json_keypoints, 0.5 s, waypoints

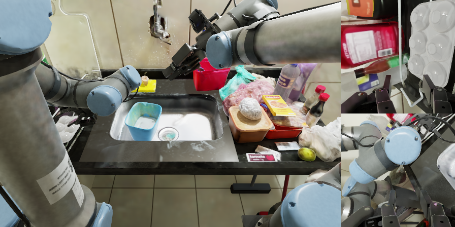R 357 -21 292, -24 81 -54, 64 -28 -71, 36. L 365 353 108, -4 85 -53, -8 -53 -84, 45. Camera -155 -36 613, 73 2 -68, 1 -100 -2
{"right": {"points": [385.5, -118.3, 356.9, 338.7, -13.5, 312.2, 374.4, -29.2, 272.6]}, "left": {"points": [370.4, 252.0, 171.5, 362.7, 336.2, 80.4, 367.7, 370.8, 135.0]}}

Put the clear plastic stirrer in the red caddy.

{"right": {"points": [385.7, -118.3, 356.8, 338.7, -13.5, 312.3, 374.4, -29.1, 272.6]}, "left": {"points": [373.2, 332.6, 289.9, 365.5, 362.3, 169.4, 369.3, 418.8, 200.5]}}
